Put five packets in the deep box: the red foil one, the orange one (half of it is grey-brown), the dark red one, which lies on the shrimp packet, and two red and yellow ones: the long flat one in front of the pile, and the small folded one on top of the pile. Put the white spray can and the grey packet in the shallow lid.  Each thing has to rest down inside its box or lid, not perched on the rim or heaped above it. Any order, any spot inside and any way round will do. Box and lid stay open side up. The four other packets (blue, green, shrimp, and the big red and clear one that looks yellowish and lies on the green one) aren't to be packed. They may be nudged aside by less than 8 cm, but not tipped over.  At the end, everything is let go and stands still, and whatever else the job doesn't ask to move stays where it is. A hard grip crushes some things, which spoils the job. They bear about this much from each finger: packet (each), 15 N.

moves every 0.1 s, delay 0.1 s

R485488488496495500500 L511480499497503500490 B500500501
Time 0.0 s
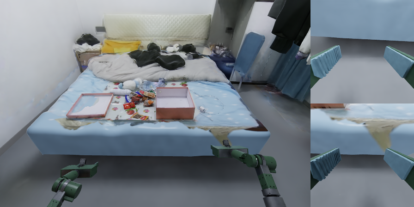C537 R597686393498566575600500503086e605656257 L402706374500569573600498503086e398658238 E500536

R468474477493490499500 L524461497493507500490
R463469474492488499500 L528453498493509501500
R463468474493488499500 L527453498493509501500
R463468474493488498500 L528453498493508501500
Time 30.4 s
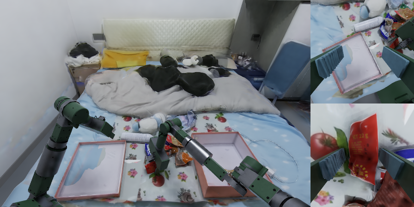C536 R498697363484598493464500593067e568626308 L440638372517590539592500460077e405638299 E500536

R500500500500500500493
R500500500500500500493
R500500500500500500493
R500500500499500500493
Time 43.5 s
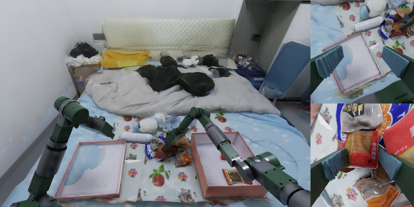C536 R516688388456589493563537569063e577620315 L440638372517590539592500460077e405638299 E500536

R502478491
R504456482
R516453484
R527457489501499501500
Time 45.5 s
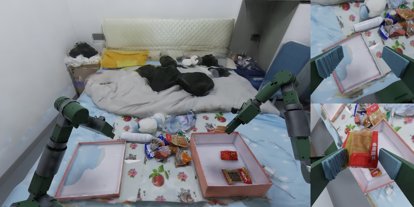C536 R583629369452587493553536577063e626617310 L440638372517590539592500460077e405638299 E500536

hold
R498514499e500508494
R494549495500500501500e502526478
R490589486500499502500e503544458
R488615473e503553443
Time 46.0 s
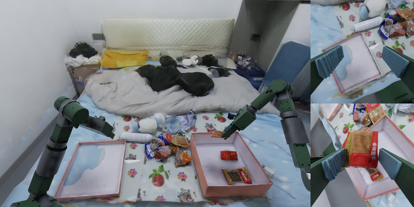C536 R581642368451587493552536578063e627624304 L440638372517590539592500460077e405638299 E500536

R490618462499499501500e504549436
R493600458499498500500e504538441
R496564468e502523460
R498526485e501509483
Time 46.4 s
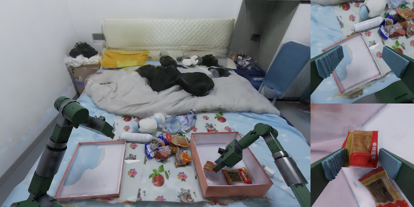C536 R577686354450586491550537578063e628641282 L440638372517590539592500460077e405638299 E500536

R500505497
hold
hold
hold
R500500500501500500516
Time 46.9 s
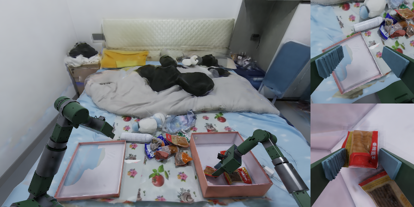C536 R577689351450586491550537578063e628643278 L440638372517590539592500460077e405638299 E500536

R500500500501500500516
R500501500500500500506
hold
hold
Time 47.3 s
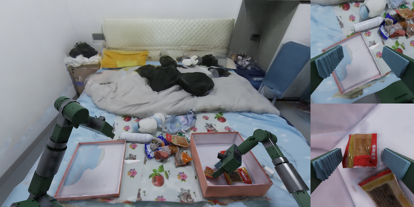C536 R577689352450586492550536579079e628643279 L440638372517590539592500460077e405638299 E500536

hold
R497478503
R494455506
R486451517501499499500
R479457525502499498500
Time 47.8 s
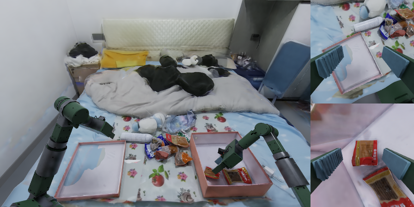C536 R575675355451587491550536579079e627640285 L440638372517590539592500460077e405638299 E500536

R469463527506498495500
R463468524508496491500
R458469520509495490500
R456469518509496491500
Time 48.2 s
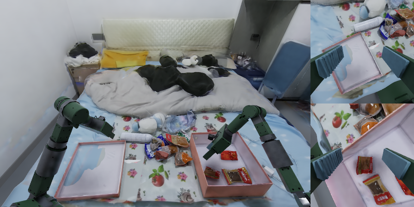C536 R560661365461592499550523584079e617634298 L440638372517590539592500460077e405638298 E500536

R455470515509496491500
R455470514509496490500
R474482508506498494500
R492494502
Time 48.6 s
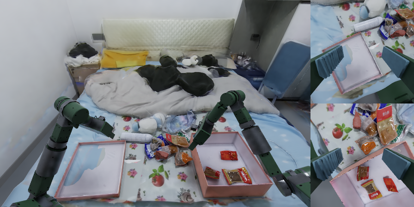C536 R545651370471595507547508588079e607628308 L440638372517590539592500460077e405638298 E500536

hold
hold
hold
R490509504e493501501
R464531513e476504501
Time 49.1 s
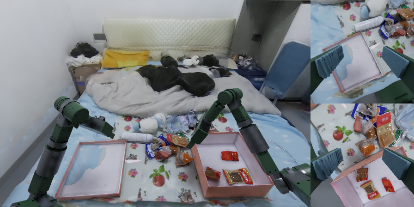C536 R544651370472596508547506588079e604628309 L440638372517590539592500460077e405638299 E500536

R439555519501500499500e458506500
R428568516502499497500e449507498
R436564509503498496500e452505497
R457543504503498496500e467503497
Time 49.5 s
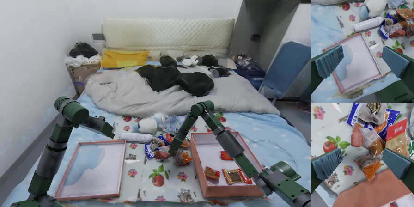C536 R520674377475596510548503588079e590629309 L440638372517590539592500460077e405638298 E500536

R482517501e486501498
R496503500
hold
hold
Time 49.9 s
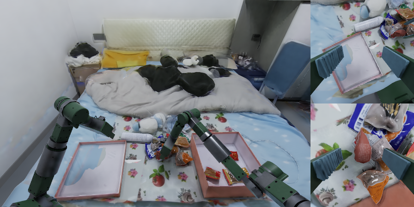C536 R513682377477597511547501588079e583630308 L440638372517590539592500460077e405638298 E500536

hold
R500502500500500501495
R500504500500499501495
R501505500500499500493
R500504500500500500493
R500505500500500500493
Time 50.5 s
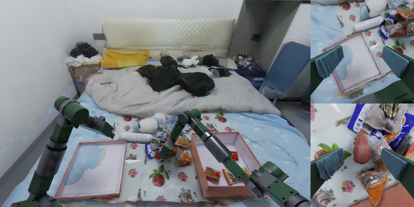C536 R512683378476597511546501589072e583630308 L440638372517590539592500460077e405638298 E500536

R500505500500500500493
R500505500500500500494
R500505500
R500505500
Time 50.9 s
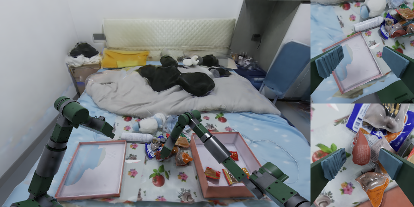C536 R513684378476596512546501589064e583631307 L440638372517590539592500460077e405638298 E500536

R500505500e495504496
R500505500500499500500e495504496
R499505499
R500505500
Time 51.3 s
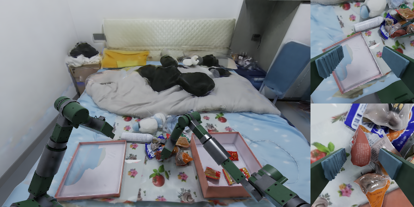C536 R513687378476597511545501589064e582632306 L440638372517590539592500460077e405638298 E500536

R500505500
R500505500
R500505500
R500505500
